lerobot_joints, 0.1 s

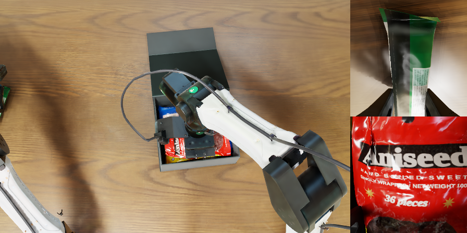R joints 39 113 82 -61 0 -57, 279 -31 59, -3 -3 -100, 100 9 -3, 85. L joints 34 137 112 -68 0 42, 373 506 20, -3 -2 -100, -13 -99 2, 28. Camera 32 27 901, 34 0 -94, 0 -100 0
{"right_j1.pos": 38.8, "right_j2.pos": 112.8, "right_j3.pos": 81.7, "right_j4.pos": -61.5, "right_j5.pos": 0.2, "right_j6.pos": -56.7, "right_grip.pos": 94, "left_j1.pos": 33.6, "left_j2.pos": 137.2, "left_j3.pos": 112.5, "left_j4.pos": -68.0, "left_j5.pos": 0.5, "left_j6.pos": 42.3, "left_grip.pos": 31}

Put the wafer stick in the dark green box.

{"right_j1.pos": 38.6, "right_j2.pos": 112.1, "right_j3.pos": 90.4, "right_j4.pos": -69.2, "right_j5.pos": 0.2, "right_j6.pos": -56.4, "right_grip.pos": 94, "left_j1.pos": 30.8, "left_j2.pos": 131.4, "left_j3.pos": 110.4, "left_j4.pos": -69.7, "left_j5.pos": 0.5, "left_j6.pos": 44.1, "left_grip.pos": 30}
